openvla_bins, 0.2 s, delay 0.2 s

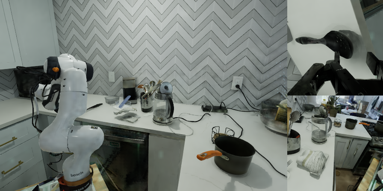R -598 121 1304, 30 48 82, -58 78 -25, 47. Camera 549, 0 -96 -28

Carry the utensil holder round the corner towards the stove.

148 118 125 128 132 137 141
